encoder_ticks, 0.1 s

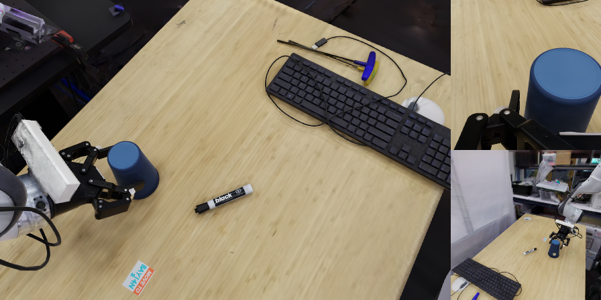R joints -33 42 12 -121 62 122 21, 491 17 79, 12 85 -51, 99 -16 -2, 87. Camera 819 -70 696, -31 33 -89, 75 66 -1
1676,2525,2188,673,2757,3435,2290,87

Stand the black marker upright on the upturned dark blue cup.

1659,2407,2151,633,2712,3354,2343,87
